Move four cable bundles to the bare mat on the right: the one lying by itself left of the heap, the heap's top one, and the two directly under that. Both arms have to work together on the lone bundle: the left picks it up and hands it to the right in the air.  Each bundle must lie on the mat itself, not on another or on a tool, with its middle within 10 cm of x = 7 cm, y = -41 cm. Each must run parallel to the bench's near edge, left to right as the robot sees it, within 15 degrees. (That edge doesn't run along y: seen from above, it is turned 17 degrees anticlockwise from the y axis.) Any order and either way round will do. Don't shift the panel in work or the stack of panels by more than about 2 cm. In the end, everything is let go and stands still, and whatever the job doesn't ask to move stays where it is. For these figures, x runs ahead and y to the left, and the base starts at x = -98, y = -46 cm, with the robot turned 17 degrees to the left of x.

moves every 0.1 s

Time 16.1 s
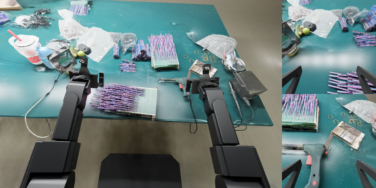C560 R580631348511555583599484498099e584606231 L443626353494551586599513499100e435606234

B520506500
B520506500
B520506500
B520506500
B520505500
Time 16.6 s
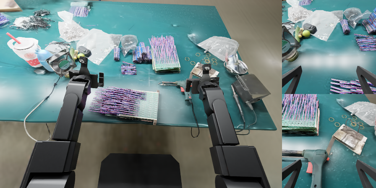C560 R576630348510555583599484499099e581605231 L439625351493551586599513500100e431606233

B520505500
B520505500
B520505500
B520506500
B520506500
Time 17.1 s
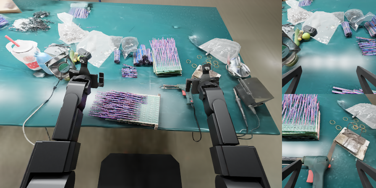C560 R578627348510555583599484498099e583602231 L442622352494551586599513500100e433602234

B519506500
B519505500
B519505500
B520505500
B520505500
